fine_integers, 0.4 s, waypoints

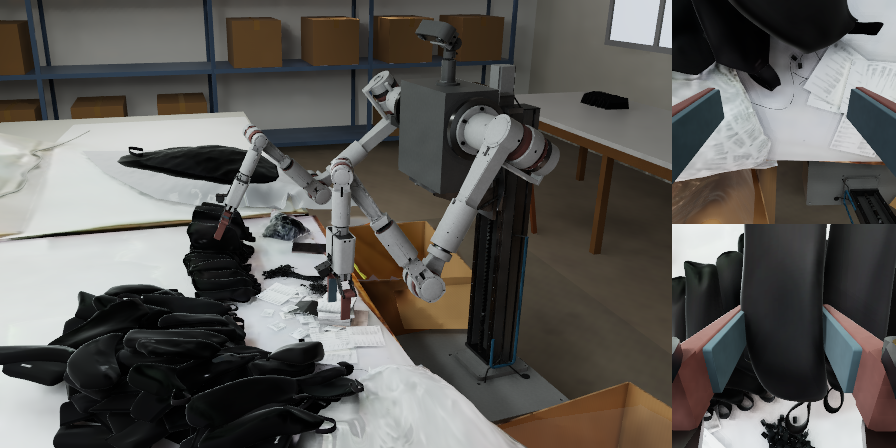R 617 -270 147, 41 -12 -90, -30 -95 -1, 46. L 472 397 177, 2 -1 -100, -1 -100 1, 78. Camera 946 1676 884, -32 -88 -34, -94 34 0
61723,-27024,14682,29713,-4661,6691,4608,47223,39664,17702,31295,-172,338,7820

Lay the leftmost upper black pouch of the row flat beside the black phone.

60784,-26680,17682,29604,-4853,6555,3196,47214,39668,17691,31296,-171,327,7820
